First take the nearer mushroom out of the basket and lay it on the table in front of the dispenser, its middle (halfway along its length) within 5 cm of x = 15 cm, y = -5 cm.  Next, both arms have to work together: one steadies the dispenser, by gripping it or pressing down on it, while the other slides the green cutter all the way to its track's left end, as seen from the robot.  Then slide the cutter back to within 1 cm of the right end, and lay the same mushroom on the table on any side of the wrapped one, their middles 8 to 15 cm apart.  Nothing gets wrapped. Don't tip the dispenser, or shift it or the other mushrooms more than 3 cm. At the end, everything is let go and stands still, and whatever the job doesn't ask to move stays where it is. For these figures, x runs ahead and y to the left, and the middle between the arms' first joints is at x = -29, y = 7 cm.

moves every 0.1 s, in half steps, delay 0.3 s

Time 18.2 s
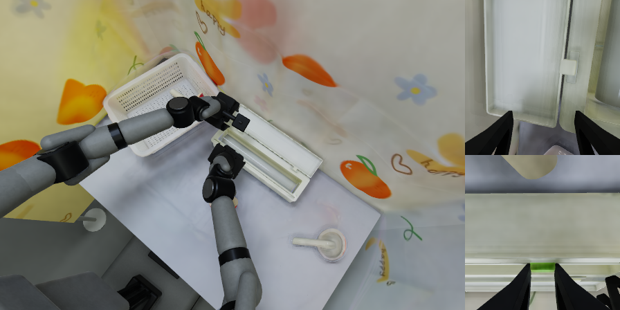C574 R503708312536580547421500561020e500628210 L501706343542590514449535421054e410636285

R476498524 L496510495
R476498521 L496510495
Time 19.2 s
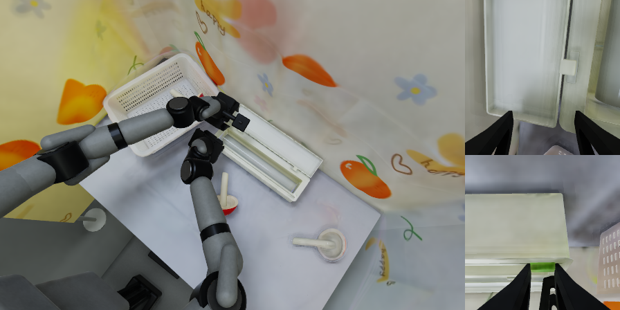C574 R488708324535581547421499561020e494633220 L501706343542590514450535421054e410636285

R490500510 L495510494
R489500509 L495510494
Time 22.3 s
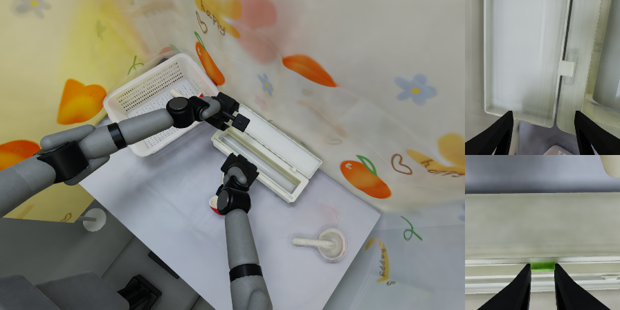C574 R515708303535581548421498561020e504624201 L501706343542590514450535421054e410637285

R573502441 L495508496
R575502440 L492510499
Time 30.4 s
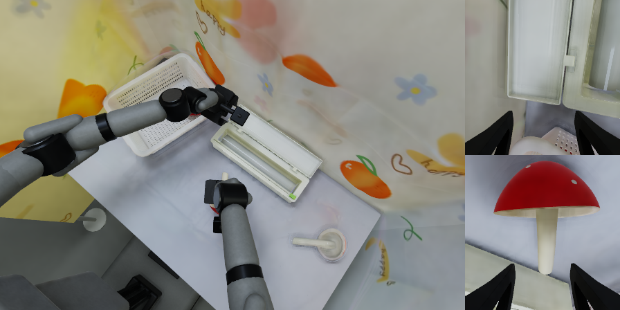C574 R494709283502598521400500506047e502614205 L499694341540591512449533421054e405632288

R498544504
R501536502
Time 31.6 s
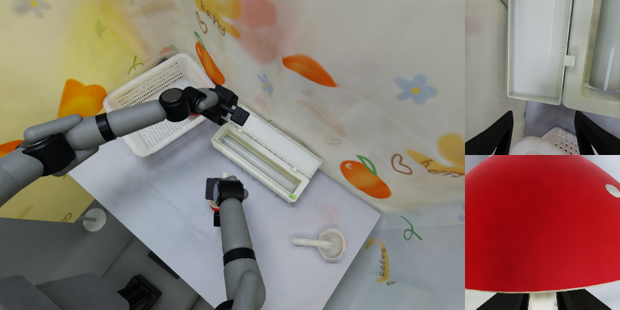C574 R493721285500598521400499506021e500622210 L499694341540591512449533421054e405632288

R513452500
R510480500
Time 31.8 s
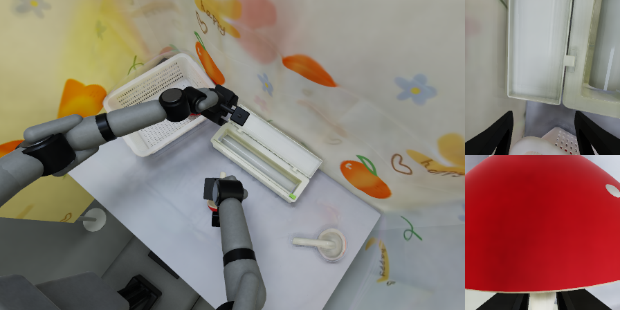C574 R492718285499598521400498506021e501621209 L499694341540591512449533421054e405632288

R505498496
R504502495
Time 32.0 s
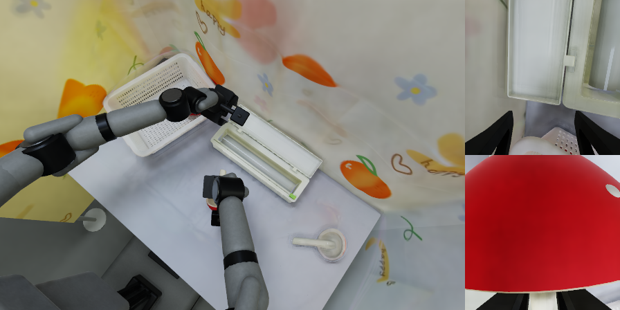C574 R493712286500598521400498506021e501617208 L499694341540591512449533421054e405632288

R504502495
R504500495
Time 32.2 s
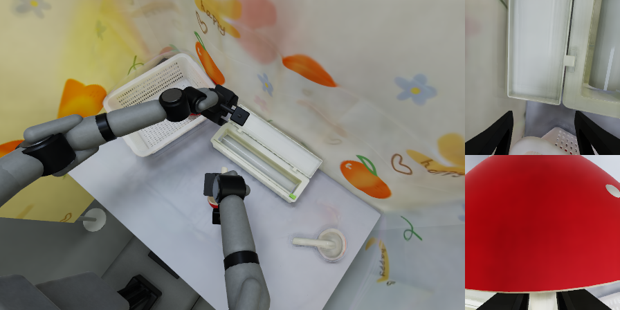C574 R493710287501597522400499506021e501616208 L499694341540591512449533421054e405632288

R504500495
hold
hold
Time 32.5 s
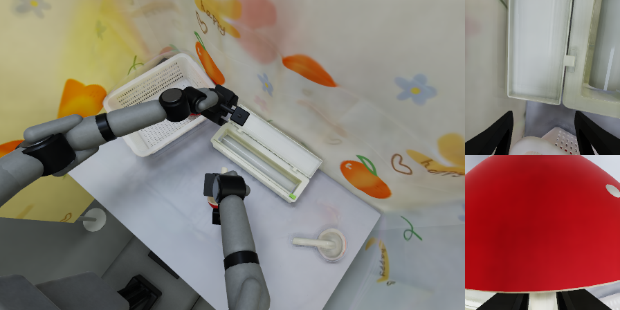C574 R493710287501598522400499506021e501616208 L499694341540591512449533421054e405632288

hold
hold
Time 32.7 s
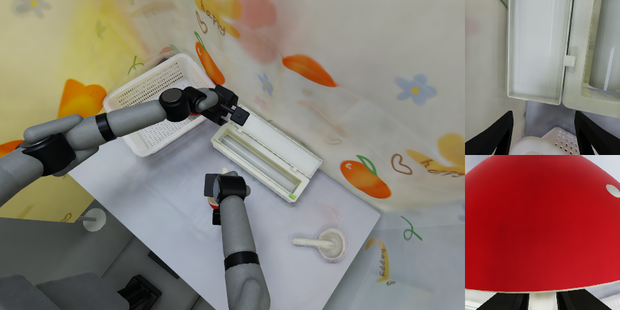C574 R494710286501598522400499507021e501616208 L499694341540591512449533421054e405632288

R516498485500510500490
R531496468500518500490
R550494454500526497490
R557492449500530497490
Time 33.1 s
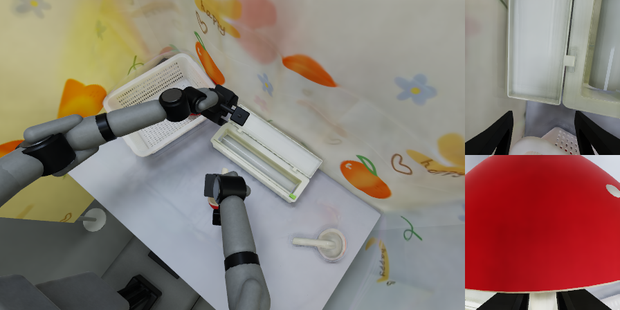C574 R494710286501598521400499507021e501616207 L499694341540591512449533421054e405632288

R558488450502530499490
R559488452502530499490
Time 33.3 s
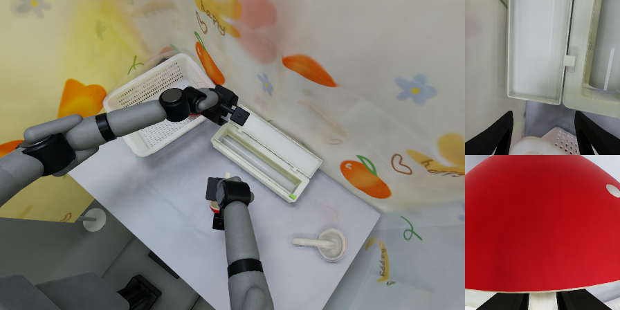C574 R498710280502598520401499517021e503614203 L499694341540591512449533421054e405632288

R558488450502530499490
R556488452502530499490
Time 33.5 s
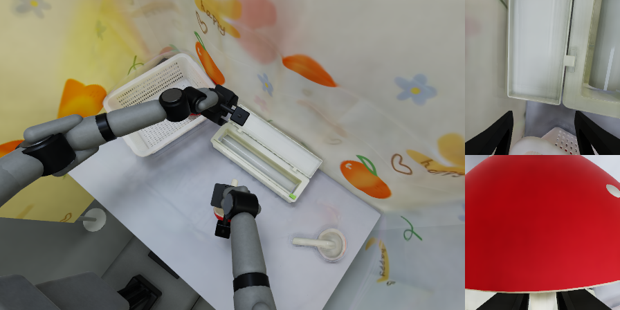C574 R503709275504598520404499527021e504612198 L499694341540591512449533421054e405632288

R558488450500530497490
R558490450500530497490
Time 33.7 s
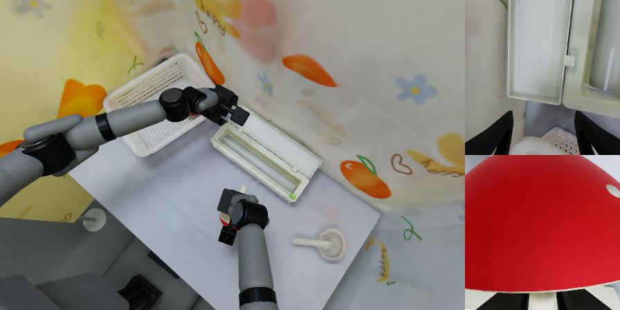C574 R507709271506598519406499534021e504611194 L499694341540591512449533421054e405632288

R555490450502528499490
R555488450502528499490
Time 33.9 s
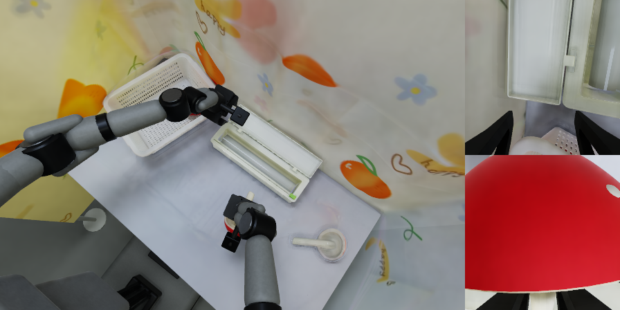C574 R513708265508598518411499546021e505609189 L499694341540591512449533421054e405632288

R558490450502530499490
R558490450500530497490
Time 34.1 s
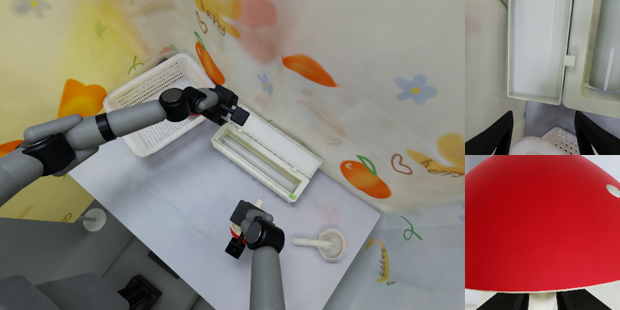C574 R517707261510598517415499552021e505607186 L499694341540591512449533421054e405632288

R557494449500530497490
R558496448500530497490
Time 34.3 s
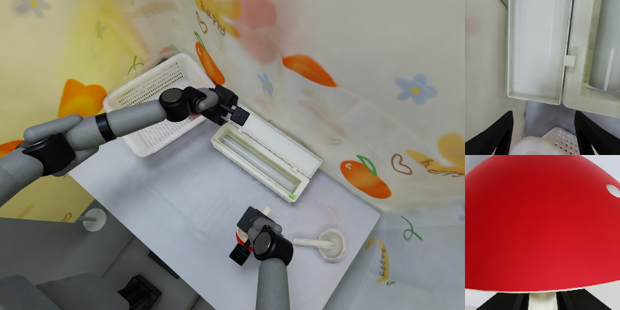C574 R522706256511598516420499560021e505606182 L499694341540591512449533421054e405632288

R560498446502532499490
R558502445502532499490
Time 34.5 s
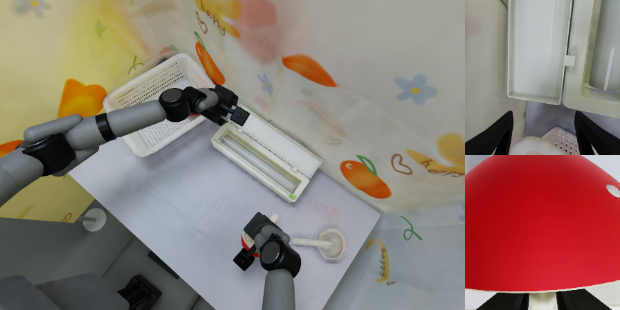C574 R526705251513598515426499567021e504605179 L499694341540591512449533421054e405632288

R557508446500532497490
R554514446499530498490
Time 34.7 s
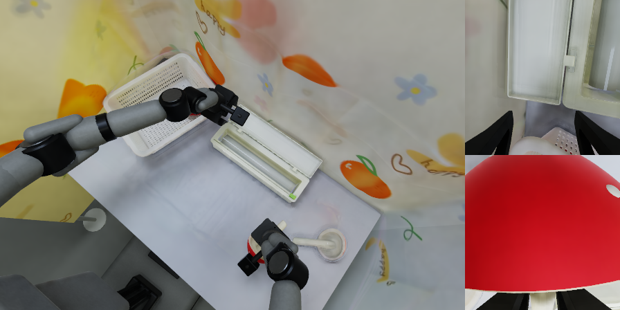C574 R532705247515598514433499574021e504603176 L499694341540591512449533421054e405632288

R552522447499528498490
R554526448499528498490
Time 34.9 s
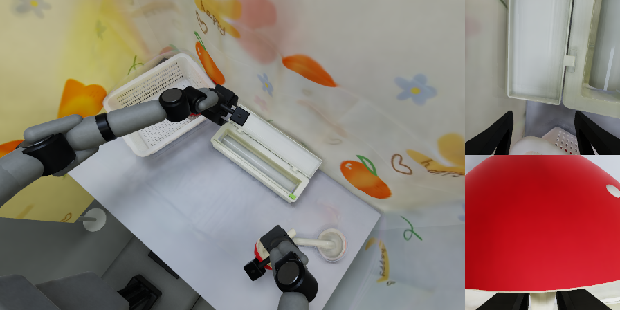C574 R537704242516598513441499581021e504603173 L499694341540591512449533421054e405632288

R551532451500528500490
R550534457502528499490
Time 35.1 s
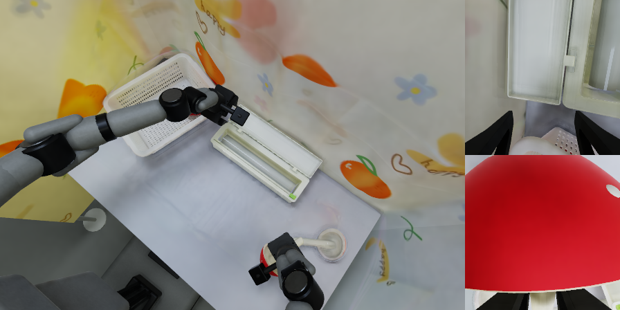C574 R542706236518598511450500586021e504603172 L499694341540591512449533421054e405632288

R540542464502522499490
R529546472502516499490
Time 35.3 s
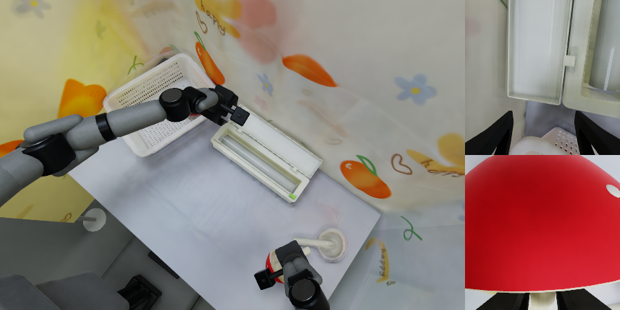C574 R548710230519598508460500592021e504605171 L499694341540591512449533421054e405632288

R514542489503508500490
R502538506
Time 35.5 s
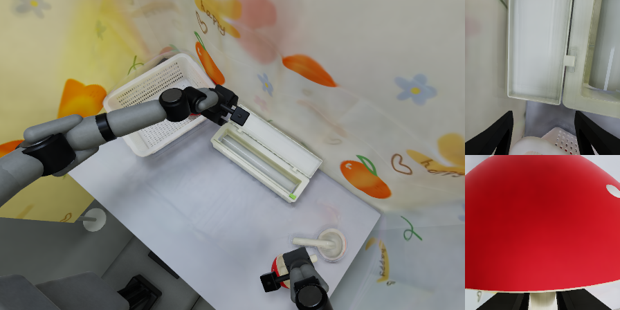C574 R553713225520598505468501595021e504607171 L499694341540591512449533421054e405632288

R499526516
R501516512
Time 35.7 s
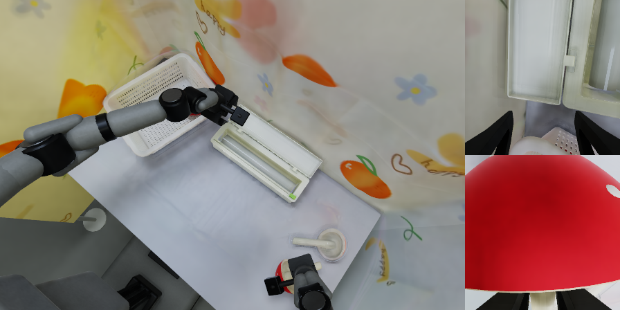C574 R555717222520598504472502596021e505609171 L499694341540591512449533421054e405632288

R505504509503500498528
R505496509503500498528
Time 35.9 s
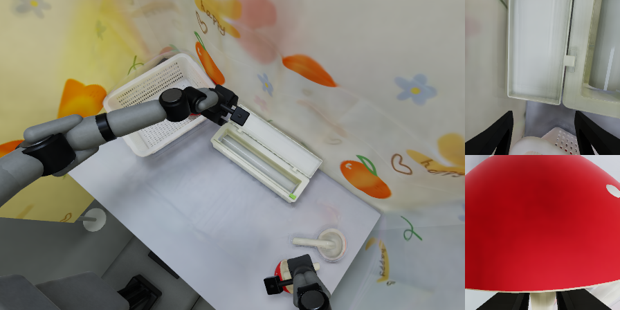C574 R554720222519598504472501596021e505611172 L499694341540591512449533421054e405632288

R505478509503500498524
R505460506502500499506
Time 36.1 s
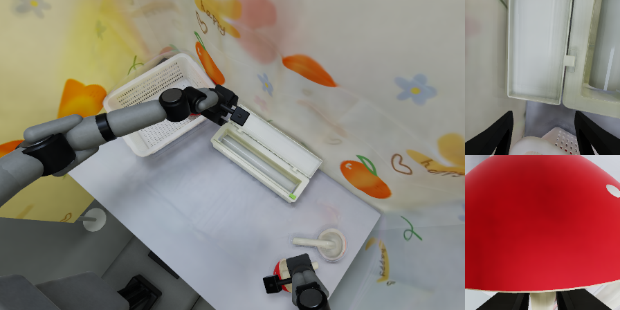C574 R554721222519598504472501596022e506612173 L499694341540591512449533421054e405632288

R505440506
R508430501
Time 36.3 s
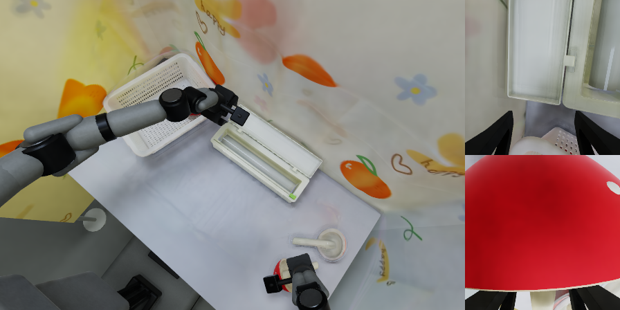C574 R554721223519598505472501596046e505611173 L499694341540591512449533421054e405632288

R506428501
R504428499
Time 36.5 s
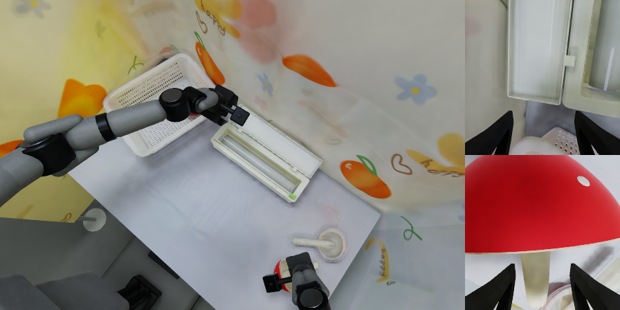C574 R554717224519598505472500596047e505609172 L499694341540591512449533421054e405632288

R503454498
R504482499
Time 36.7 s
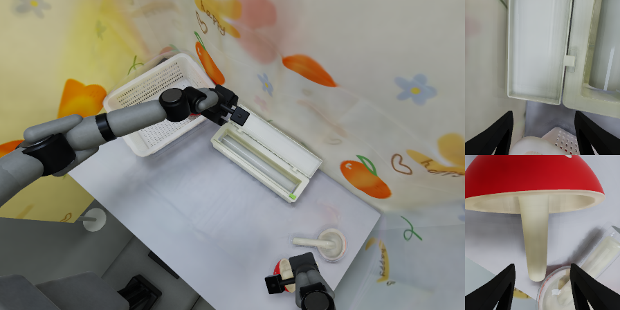C574 R554710224520598506472500596047e504606170 L499694341540591512449533421054e405632288

hold
R498504497
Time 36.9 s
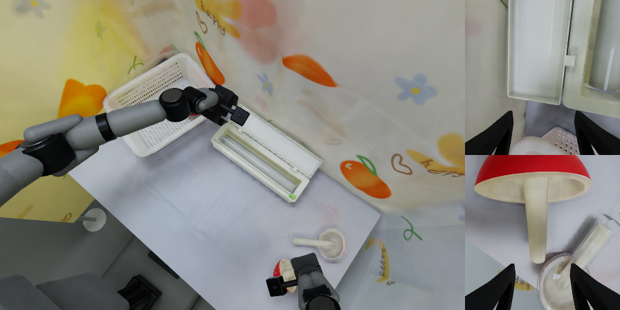C574 R555704224520598506472500596047e503603168 L499694341540591512449533421054e405632288

R499504498
hold
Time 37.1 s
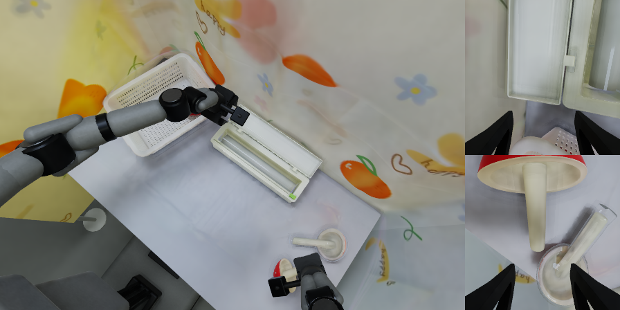C574 R555702225521598506472500596047e502601167 L499694341540591512449533421054e405632288

hold
hold
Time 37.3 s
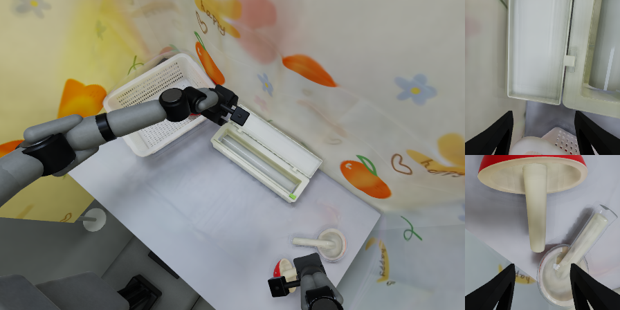C574 R555702225521598506472500596047e502601167 L499694341540591512449533421054e405632288

hold
hold
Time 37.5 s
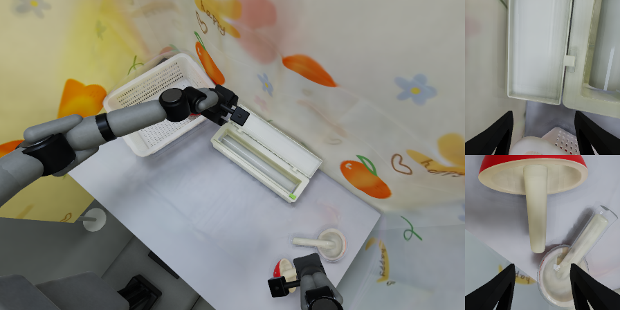C574 R555702224521598506472500596047e502601167 L499694341540591512449533421054e405632288

hold
hold
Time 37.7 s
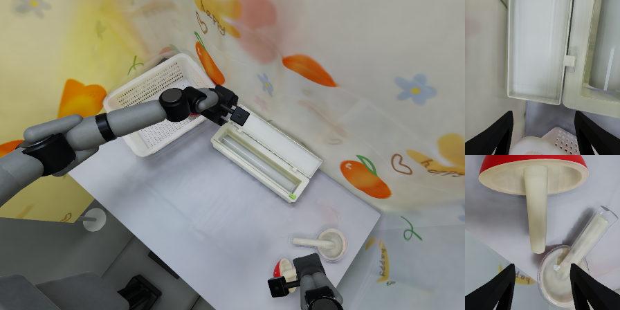C574 R555702224521598506472500596047e502602167 L499694341540591512449533421054e405632288

hold
hold
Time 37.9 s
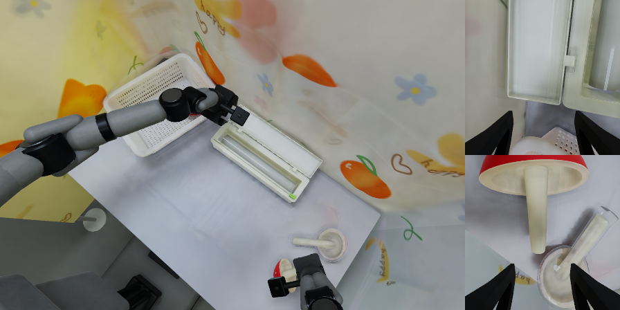C574 R555702224521598506472500596047e502602167 L499694341540591512449533421054e405632288

hold
hold
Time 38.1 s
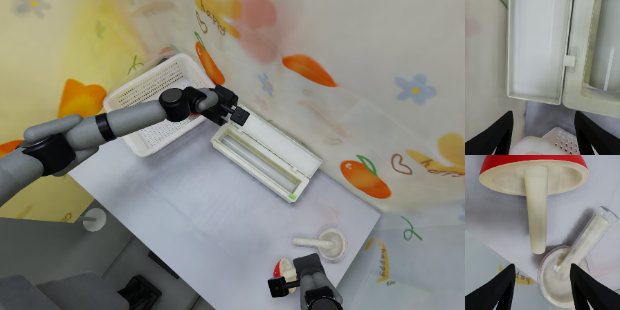C574 R555702224521598506472500596047e502602167 L499694341540591512449533421054e405632288

hold
hold
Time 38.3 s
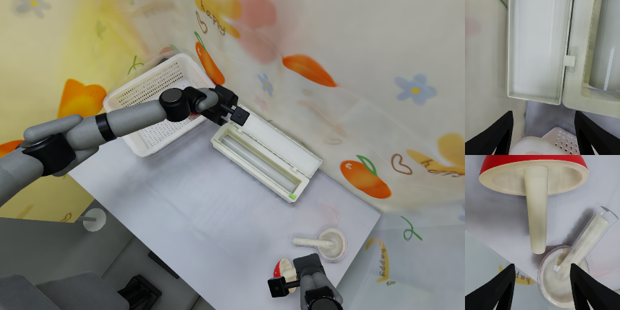C574 R555702224521598506472500596047e502602167 L499694341540591512449533421054e405632288

done
